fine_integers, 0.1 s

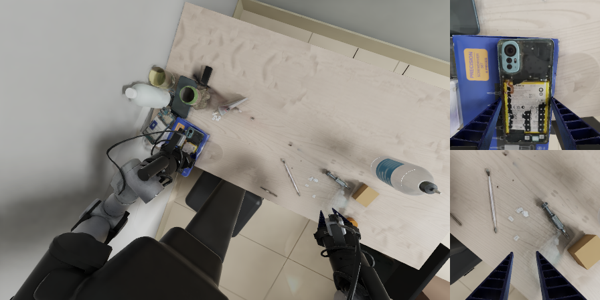R 333 -294 104, 29 33 -90, 81 -59 4, 36. L 198 252 49, 23 2 -97, 12 -99 1, 74. Camera 483 57 789, -26 8 -96, 54 -81 -21
33293,-29385,10446,-25882,-13251,-6204,3571,19784,25212,4866,-31094,-1855,-3620,7387

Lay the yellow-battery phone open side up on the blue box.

32706,-23904,7857,-25687,-13928,-5315,3452,19596,25424,4237,-31042,-1856,-3566,6011
